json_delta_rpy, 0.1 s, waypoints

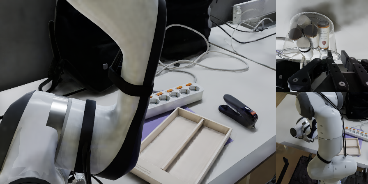R 469 298 69, 73 -16 -66, 22 98 0, 26. Camera 20 359 544, 67 -50 -55, -60 -80 0

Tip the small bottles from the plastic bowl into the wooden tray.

{"arm": {"position": {"x": 1.8, "y": -2.1, "z": -1.6}, "rotation": {"roll": -0.4, "pitch": -0.7, "yaw": -0.2}, "grip": 0.00}}
